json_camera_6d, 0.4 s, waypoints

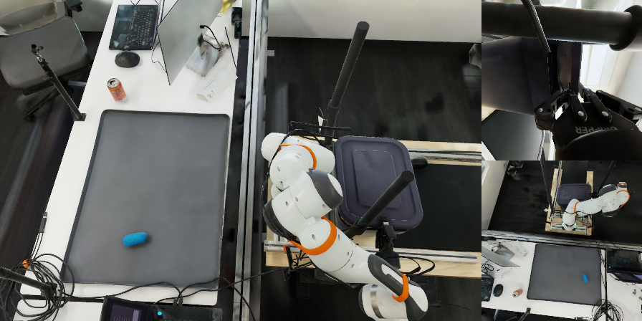R 483 201 1240, 7 -89 45, -1 -46 -89, 20. Camera 1468, 0 -46 -89
{"arm": {"position": [0.483, 0.201, 1.240], "rotation": [-0.998, -0.053, 0.042, -0.013, -0.455, -0.890], "gripper": 0.020}}

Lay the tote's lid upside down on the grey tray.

{"arm": {"position": [0.484, 0.149, 1.158], "rotation": [-0.998, -0.056, 0.038, -0.008, -0.455, -0.890], "gripper": 0.000}}
